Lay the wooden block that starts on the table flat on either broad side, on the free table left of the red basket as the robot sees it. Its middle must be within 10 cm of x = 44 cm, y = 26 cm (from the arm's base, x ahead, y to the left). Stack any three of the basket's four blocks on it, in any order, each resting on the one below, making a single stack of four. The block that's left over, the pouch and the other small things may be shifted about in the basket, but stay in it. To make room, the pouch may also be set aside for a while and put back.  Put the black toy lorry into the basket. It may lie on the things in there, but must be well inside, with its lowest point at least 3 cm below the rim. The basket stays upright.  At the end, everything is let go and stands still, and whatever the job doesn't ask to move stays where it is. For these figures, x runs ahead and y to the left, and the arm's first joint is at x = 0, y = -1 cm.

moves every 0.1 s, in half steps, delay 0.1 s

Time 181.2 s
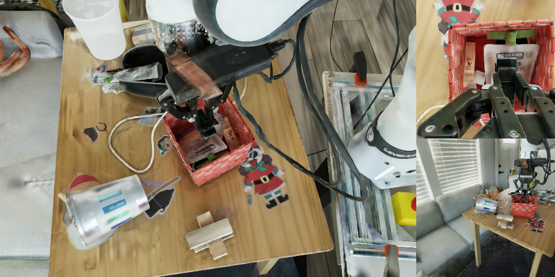C563 R499637323513596476411500455023e606540343

R490540509
R488536508
R488534508
R488530508
R490528507
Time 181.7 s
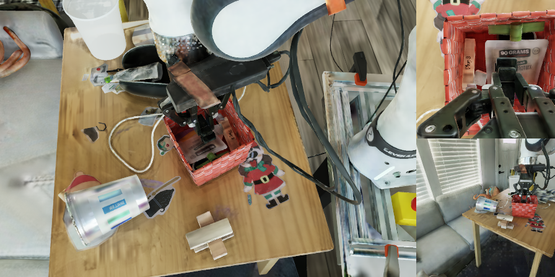C563 R499642324513596476411501455023e604540343

R490528504
R490528504
R490524504
R491518502
R491514502
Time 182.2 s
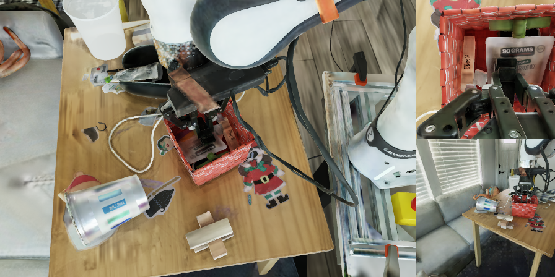C563 R499645325513596476411501455023e603540343

R491512502
R491512502
R491512502
R491512502
R493510501
R494508500
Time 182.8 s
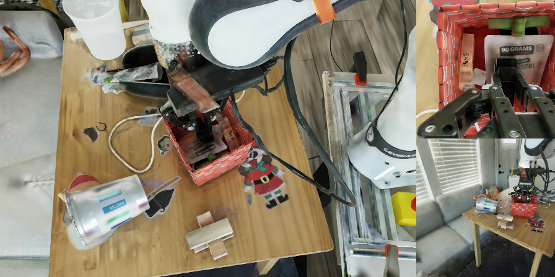C563 R498645325512596476411500454023e603540343

R497506500
R497506500
R497504500
R497504500
R497502500500500500515
R497498500500500500515
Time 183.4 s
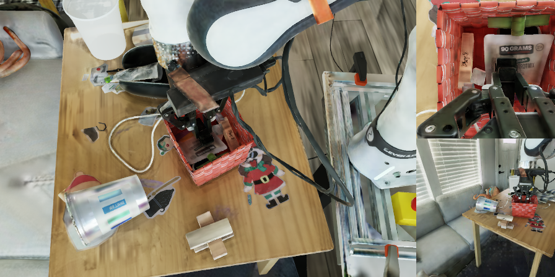C563 R498646325512596475412499453023e602540343

R497498500500500500515
R497496500500500500508
R496472504
R494450508
R494424508501500501500
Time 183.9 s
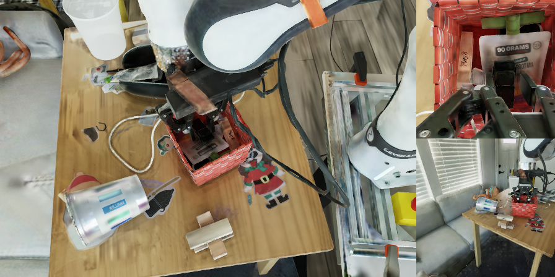C563 R497647325512596475411500454038e602540342

R500404506504500502500
R513382496511500503513
R522364488517500507513
R531356483524502508520
R536352481526502508511
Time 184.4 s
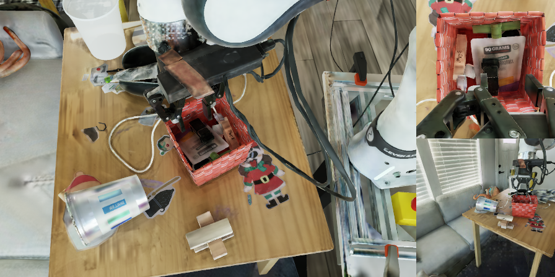C563 R495631323509597478412497452051e606540342

R534390490522504504510
R528428501517504501500
R522462512513506499500
R518482516511506498500
R516484515509504498500
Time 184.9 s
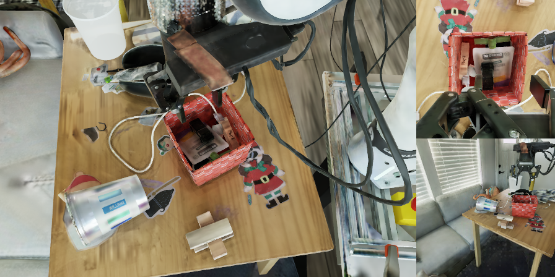C563 R497619320505599484413497452060e612540341

R515484514509504498500
R514484509507504499500
R511484506
R508488500
R504492499
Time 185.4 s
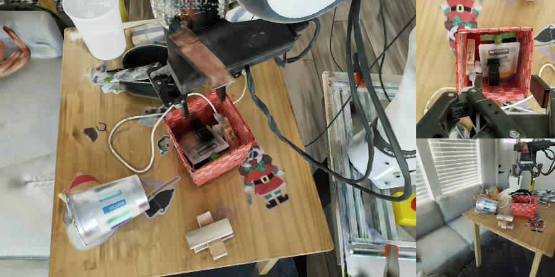C563 R499617322506599487411500454060e613540341

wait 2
R500506500
R500506500
R500506500
R500506500
R500506500
R500504500
R497504500
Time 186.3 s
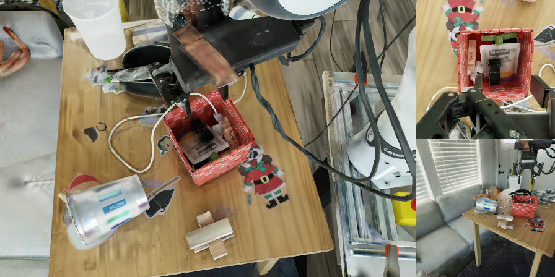C563 R500616321506599488411500454060e614540342

hold
hold
hold
hold
hold
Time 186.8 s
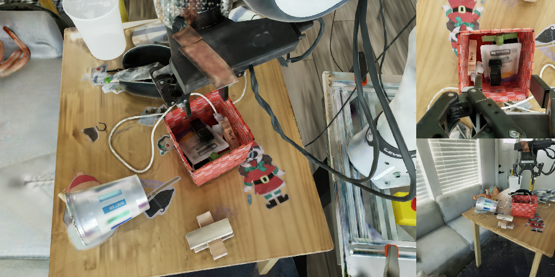C563 R500617321506599488411500454060e614540342

hold
hold
hold
hold
hold
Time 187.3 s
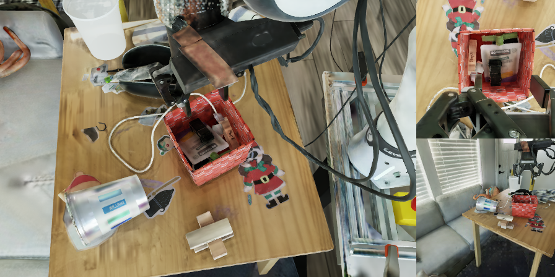C563 R500617321506599488411500454060e614540342

hold
hold
hold
hold
hold
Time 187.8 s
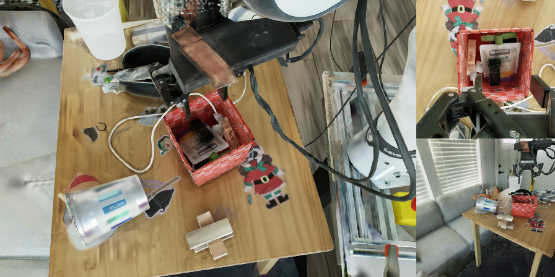C563 R499617321506599488411500454060e614540342

done
